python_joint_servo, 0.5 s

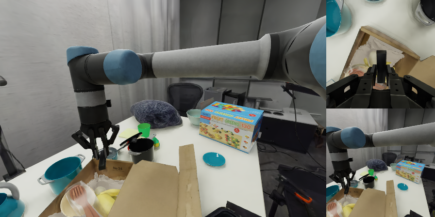R joints -172 -44 47 -89 -86 47, 751 259 181, -7 6 -100, -63 -77 0, 17. Camera 394 445 444, 51 -79 -33, -84 -54 -2
arm.servo_j([-3.000, -0.774, 0.824, -1.559, -1.502, 0.825])
arm.gripper.move(0.017)

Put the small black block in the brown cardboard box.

arm.servo_j([-2.993, -0.768, 0.812, -1.554, -1.500, 0.831])
arm.gripper.move(0.000)
